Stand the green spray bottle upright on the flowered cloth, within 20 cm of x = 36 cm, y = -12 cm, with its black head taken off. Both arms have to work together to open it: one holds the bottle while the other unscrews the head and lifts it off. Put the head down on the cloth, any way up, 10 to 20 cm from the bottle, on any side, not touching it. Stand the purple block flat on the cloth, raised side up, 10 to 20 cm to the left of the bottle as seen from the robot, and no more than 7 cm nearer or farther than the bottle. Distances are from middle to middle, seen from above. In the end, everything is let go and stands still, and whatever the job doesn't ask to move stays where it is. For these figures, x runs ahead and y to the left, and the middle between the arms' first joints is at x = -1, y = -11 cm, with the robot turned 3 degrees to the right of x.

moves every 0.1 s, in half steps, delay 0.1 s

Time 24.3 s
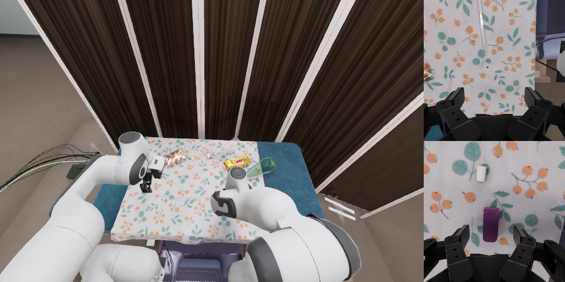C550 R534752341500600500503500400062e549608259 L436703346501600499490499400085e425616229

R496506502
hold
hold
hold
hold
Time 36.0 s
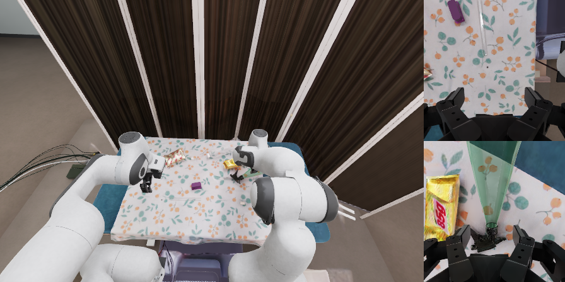C550 R567745394502600501541500409060e559618293 L436703346501600499490499400085e425616229

hold
R500494496
R500496496
R500496494
R500496494
R500496494
R500496494
R500496494
R500496494
R500496494
R500496494
R500496494
R500498494
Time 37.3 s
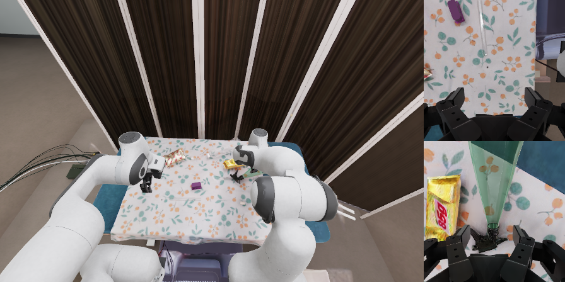C550 R567745394502600501541500409060e559619294 L436703346501600499490499400085e425616229

R500500494
R500502496
hold
hold
hold
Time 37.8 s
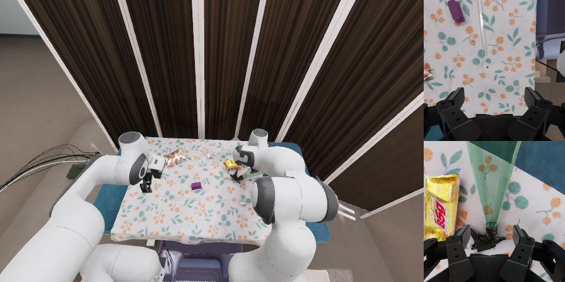C550 R567745393502600501541500409060e559619294 L436703346501600499490499400085e425616229

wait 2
R506518506
R510536510
R517572513
R521604519
R519622519
R517626519
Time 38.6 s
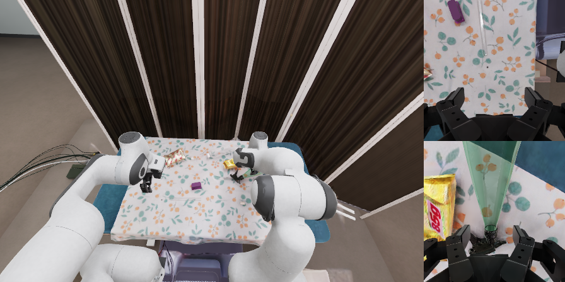C550 R568751393501600501541501409060e560620296 L436703346501600499490499400085e425616229

R513614519
R511598520
R511574524
R511554526
R511536527
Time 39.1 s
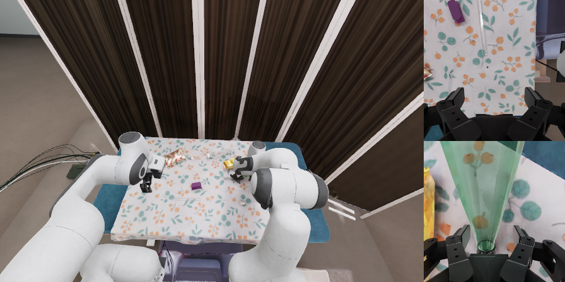C550 R569768392500600500541500409060e562627305 L436703346501600499490499400085e425616229

R509524528
R509514528
R509506526
R509508524500498496460
R509510522500498496460
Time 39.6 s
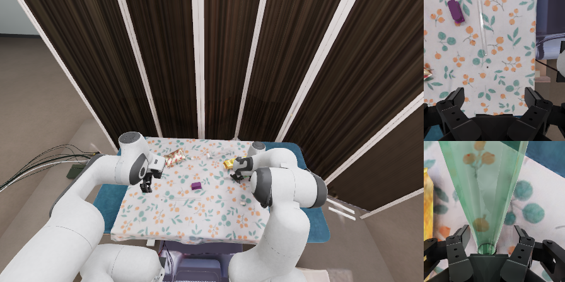C550 R569769393500600501541501409059e563628306 L436703346501600499490499400085e425616229

R509510520500498496460
R509512518500498496460
R507512516500498496463
R507512516500498496463
R507512516500500496463
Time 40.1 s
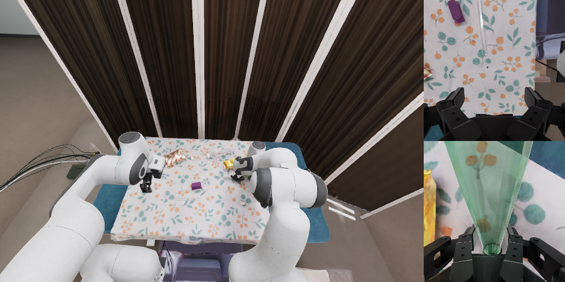C550 R569768393500600501541501409037e563628306 L436703346501600499490499400085e425616229

R507512516
R505512512
R500512506
R498512500
R496512498
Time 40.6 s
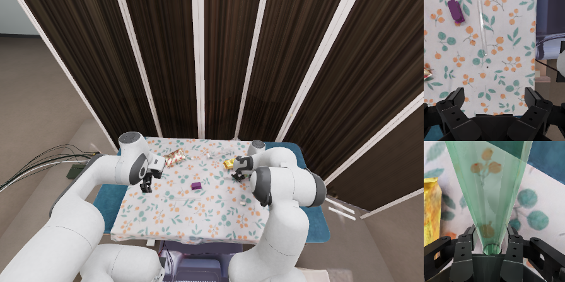C550 R570768396502600502541501409037e563629307 L436703346501600499490499400085e425616229

R496512496
R496512496
R496512494
R496512494
R496512494
R496512494
R496512494
R496488494
R496466494
R490414492496502510490
R486364491495504520490
R469336481494508540490
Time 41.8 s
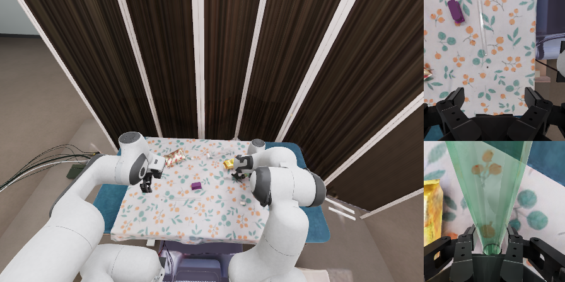C550 R570766396501600500540500408037e563628306 L436703346501600499490499400085e425616229

R461326472495510554490
R448342458495512564490
R440364453495512566490
R428380449495512568490
R417384448495510568490
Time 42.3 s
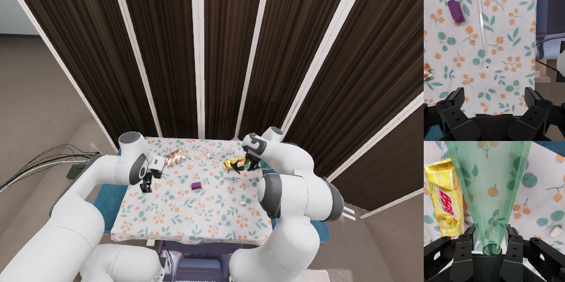C550 R563741393468595496530506405037e565620295 L436703346501600499490499400085e425616229

R412384450495510568490
R412382450497512568490
R412388450497514568490 L520492505500512500470
R414394450499514568490 L541484512500524500470
R413410448499514568490 L585464526500548500473
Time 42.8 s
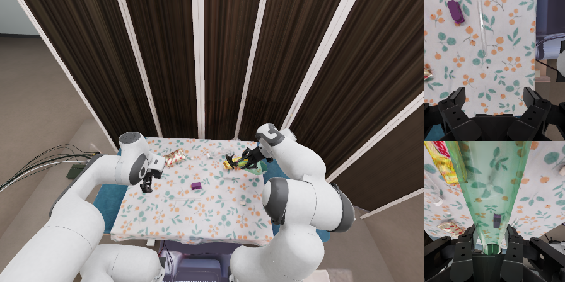C550 R549723387431572494518509402037e566618290 L436703346501600499489499401075e425616229

R413424444499516566490 L624448538500570500488
R413438440497516566490 L652438549498584500500
R413448438497518566490 L667436554494590500500
R415458440499518566490 L669440558492592500500
R417468444499520566490 L669446562492592500500
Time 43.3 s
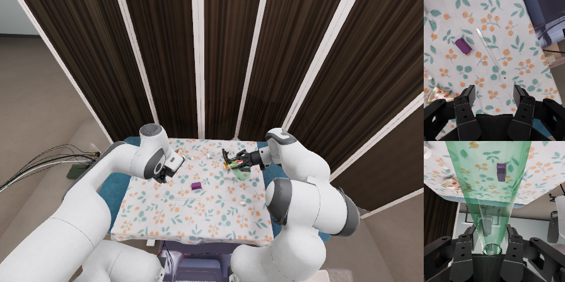C550 R534713380408538498505506400037e568618289 L458692351500600504447503415055e421614236

R428480449499520564490 L669456564490592502500
R436488457499520564490 L671464564490594502500
R450498468499520558490 L675476562490596502500
R461502478501520554490 L677486564490598502500
R473516485502518544490 L667498560490592502500
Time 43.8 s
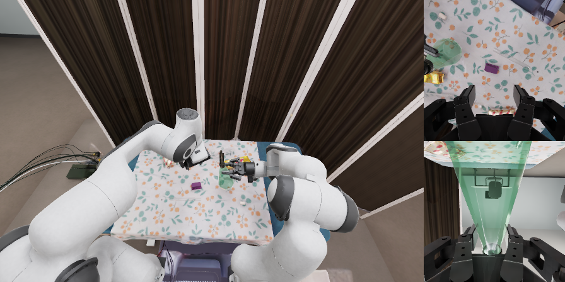C550 R522712372400503505495500400037e571620292 L489683360500600504408502460055e426609255

R482528491504516534490 L657504559492586502500
R490532494505512524490 L631508552492574504500
R494532498507512516490 L608508547494562504500
R498516504507510512490 L576506538496546504500
R500514508506510506490 L554502532496534504500
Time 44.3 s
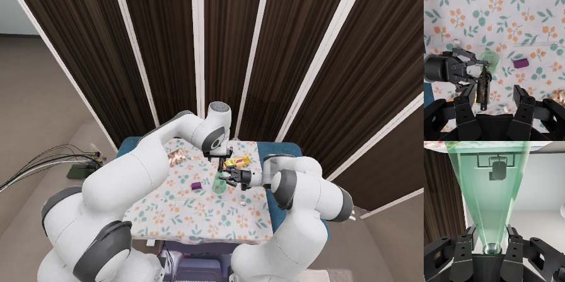C550 R519720370401487508492497400037e577627300 L514684368502600501400502507055e437609273

R498514508506508502490 L529500523498522504500
R496514506508508500490 L513498515498514504500
R496514506508508500490 L505498512498508506500
R496514506508508500490 L502500508498506506500
R496514506508508500490 L502502508498504506500
